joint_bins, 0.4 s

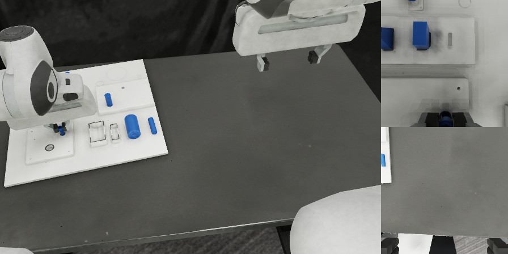R joints 0 -38 1 -158 0 120 45, 334 -242 320, 1 -2 -100, 2 -100 2, 78. L joints 1 28 -2 -134 0 165 38, 513 232 39, 4 -2 -100, 9 -100 2, 11. Camera -122 5 700, 66 -11 -75, -17 -99 0

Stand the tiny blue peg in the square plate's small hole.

128 128 128 128 128 128 128 255 124 131 131 129 126 132 128 23
